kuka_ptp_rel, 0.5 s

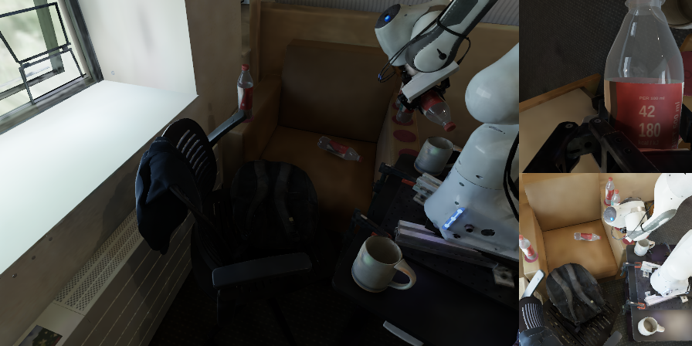R joints -38 -9 -4 -160 -59 128 56, 159 -319 153, -49 -46 -74, 61 43 -67, 62. Camera 119 683 588, 43 -63 -65, -82 -57 1

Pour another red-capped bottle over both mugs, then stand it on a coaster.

PTP_REL {A1 3.36, A2 22.57, A3 -0.86, A4 14.52, A5 -11.04, A6 -15.42, A7 -22.38}
GRIP(21.4)
